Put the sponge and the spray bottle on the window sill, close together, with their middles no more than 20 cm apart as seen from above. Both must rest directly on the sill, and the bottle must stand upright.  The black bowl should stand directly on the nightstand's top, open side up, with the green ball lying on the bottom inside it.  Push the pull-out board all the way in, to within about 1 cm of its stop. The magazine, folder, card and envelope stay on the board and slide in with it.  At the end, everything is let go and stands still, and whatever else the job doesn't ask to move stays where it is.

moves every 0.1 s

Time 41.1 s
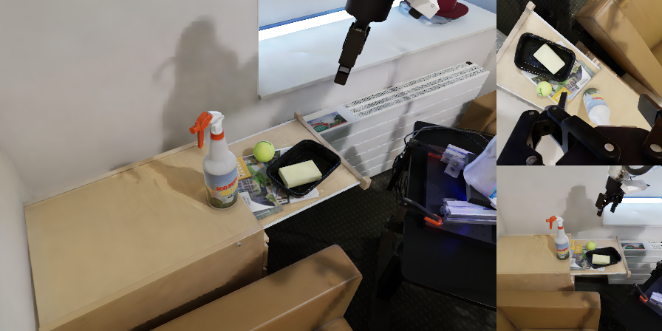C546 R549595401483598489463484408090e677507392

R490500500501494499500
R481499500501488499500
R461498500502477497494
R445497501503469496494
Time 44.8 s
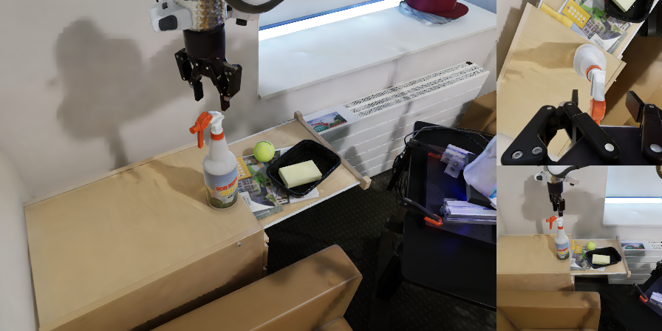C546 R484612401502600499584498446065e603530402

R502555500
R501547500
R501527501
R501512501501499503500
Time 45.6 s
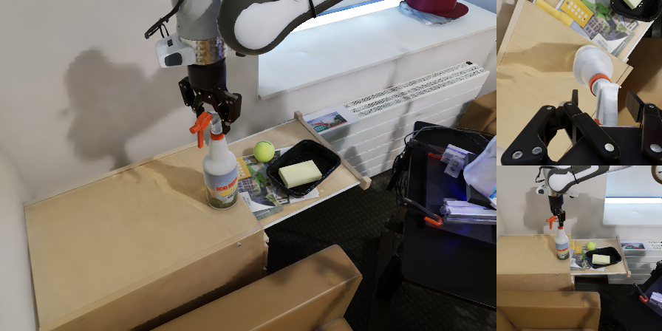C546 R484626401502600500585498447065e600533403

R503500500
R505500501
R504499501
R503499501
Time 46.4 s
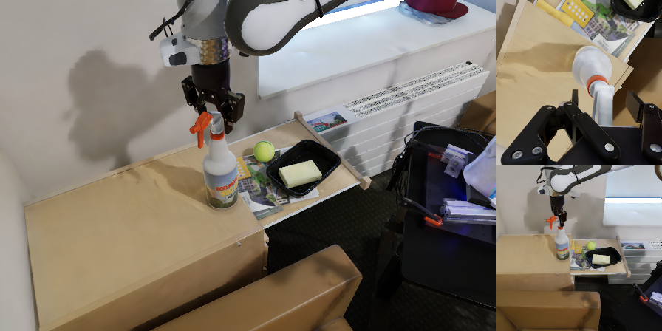C546 R485626401500600500585500447065e602531403

hold
hold
hold
R499501499500500500460
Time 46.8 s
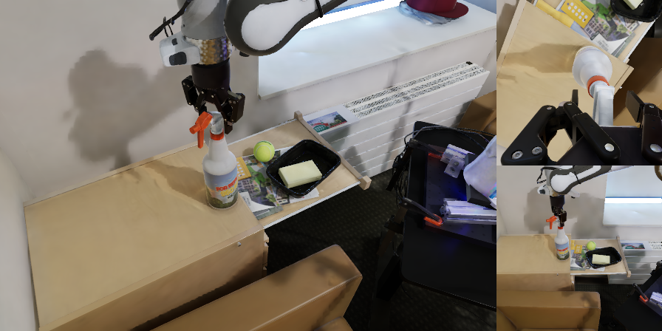C546 R485626401500600500584500446064e602531403

R499501499500500500460
R499501499500500500460
R499501499500500500460
R499501499500500500460
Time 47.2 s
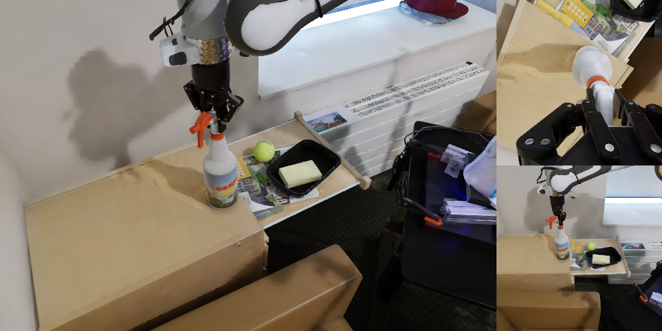C546 R485626401500600500584500446027e602531403

R499501500500500500470
R499501500500500500476
R499501500500500500476
R499490500500500500476
R499479500
R502458505500501500490
R505438510500503500490
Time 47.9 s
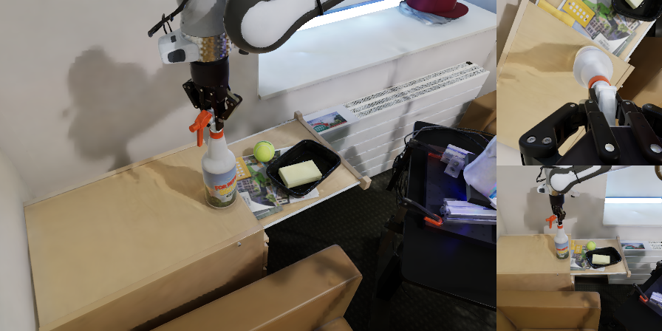C546 R485623401499600501584501446024e603530403

R520436531499510499490
R534442550499517499490
R547460567498522499490
R556477575497525498490
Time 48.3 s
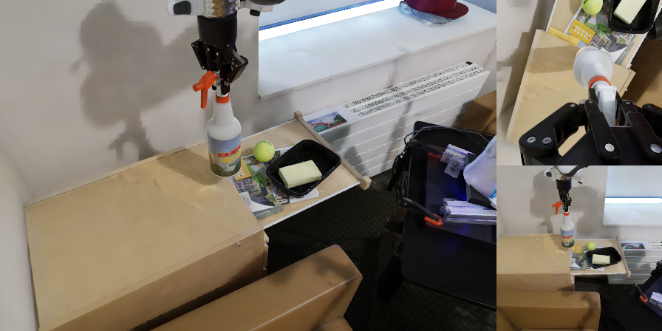C546 R490609417499600503574503433024e609524405

R562487575496527498490
R563491572496527499490
R561491568497527501490
R558490566497527502490
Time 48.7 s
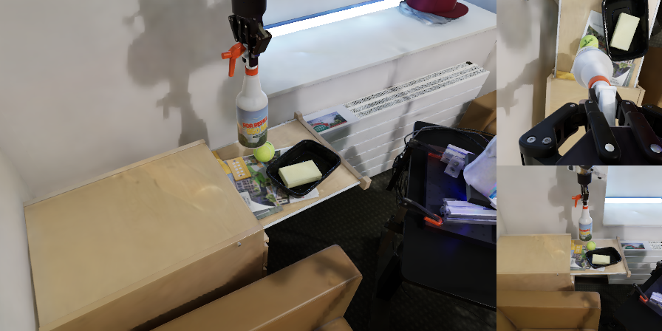C546 R507608444502600502553501415024e619518410

R556489565497527503490
R555488565497528503490
R553488566498528503490
R551489566498527503490
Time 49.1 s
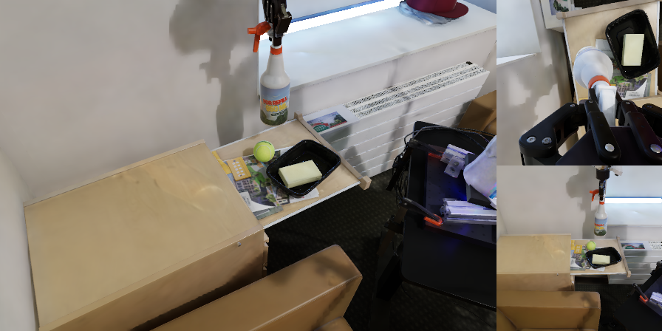C546 R523608467503600502527501404024e626515414

R549489566498527503490
R548490566498527504490
R546489567498527504490
R545489568498527504490
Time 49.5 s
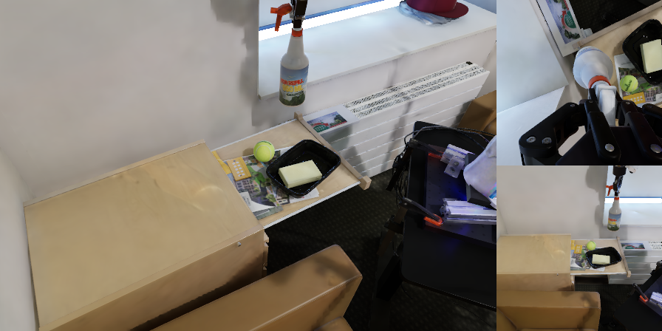C546 R539607491503600502499502400024e630514418

R544489568498527504490
R542489570498527504490
R539489573498527503490
R536490576498527503490
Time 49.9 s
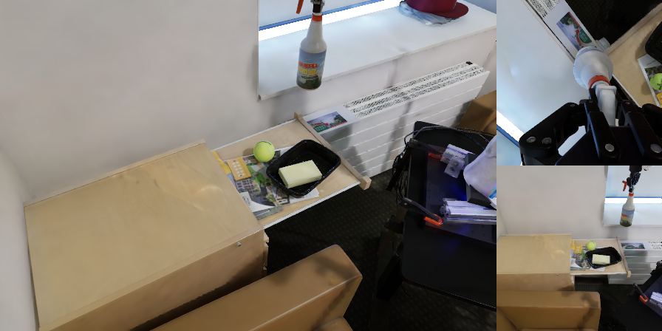C546 R556606513502600502471502404024e632515423

R534491577498527502490
R534491577498527502490
R535491577497527501490
R535490578497527501490
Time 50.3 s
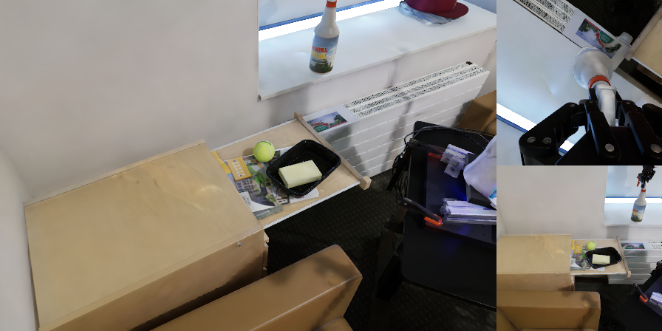C546 R571605537501600502445503417024e630520433

R533491577497526501490
R531493576497525501490
R520507559497519501490
R510520543497513502490
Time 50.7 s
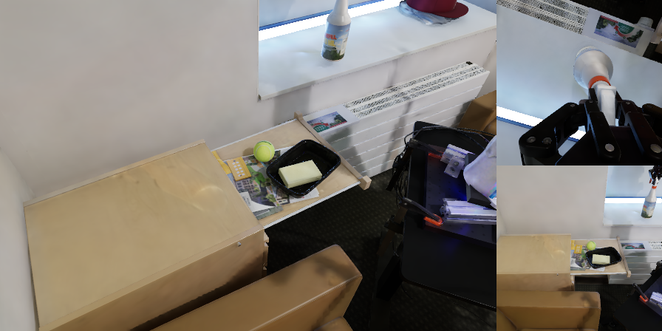C546 R584606558501600502426502433024e628528445

R498525523497507502490
R492522510498503502490
R489510505
R489499504
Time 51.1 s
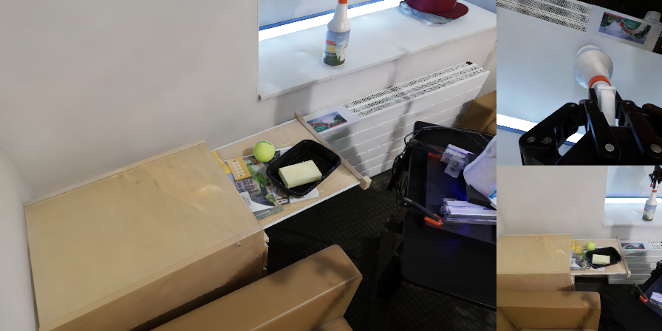C546 R585614561503600501423502436024e627534449

R491497501499500503490
R491497501499500503490
R491497501499500503490
R492497501
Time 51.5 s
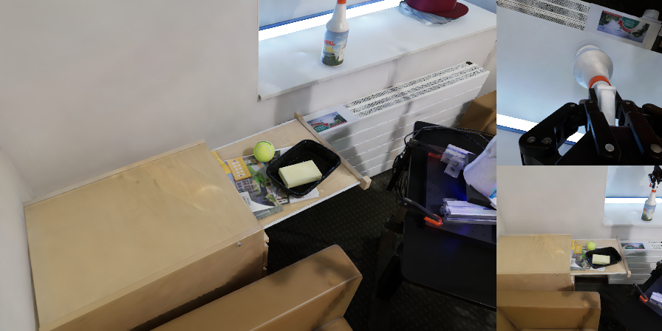C546 R584614561501600501423501436024e626534450

R495497501
R498497501
R500498500
R502498499
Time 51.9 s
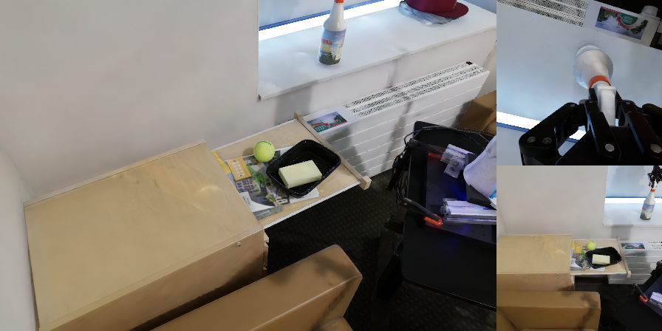C546 R582613562500600501423501436024e626535450

R502499498
R501499497
R500500498
hold
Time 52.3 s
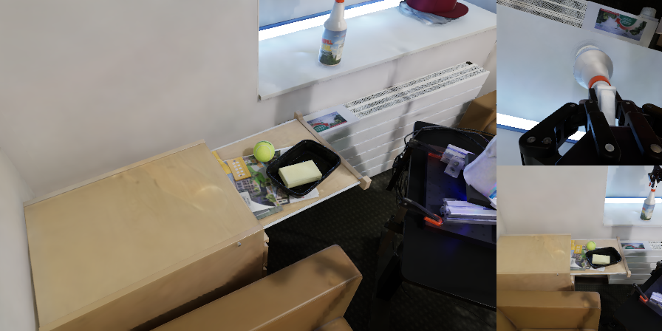C546 R583613562500600500423500436024e626535450

hold
hold
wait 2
R501500500500500500540
R501500500500500500540
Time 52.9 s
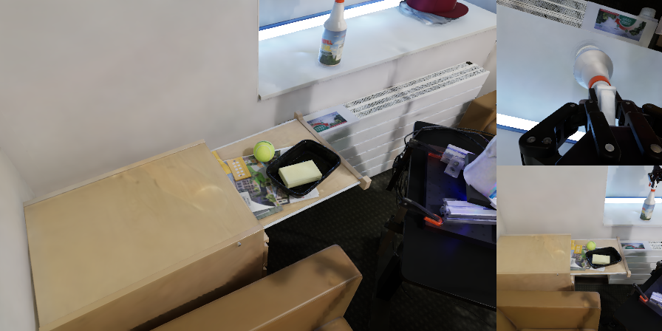C546 R582613562500600500423500436029e626535450

R501500500500500500540
R501501499500500500530
R502503498499500499520
R502503498499500499511
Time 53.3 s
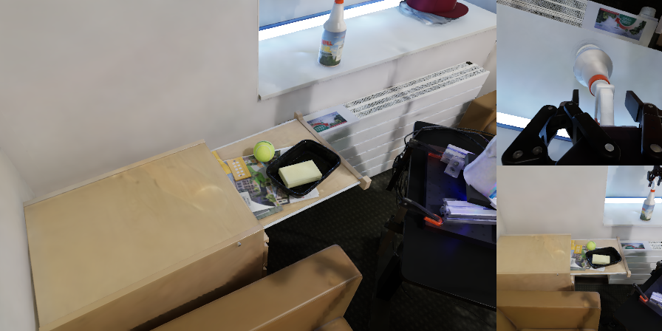C546 R582612562500600500423500436064e627535450

R502490499
R501478500
R499455496500499500500
R498437492501498500500
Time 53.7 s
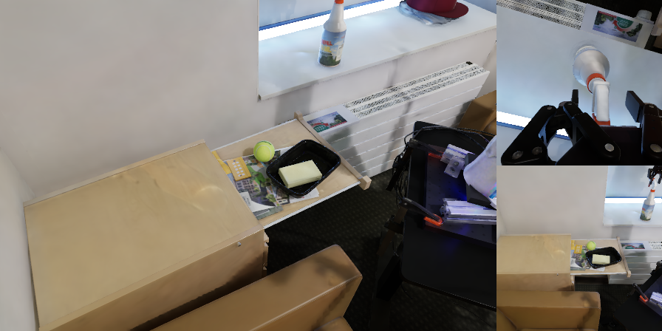C546 R582606561500600499424499436064e627534450

R491447466501492500500
R486463443501487499500
R481490422501482498500
R480511407500479498500
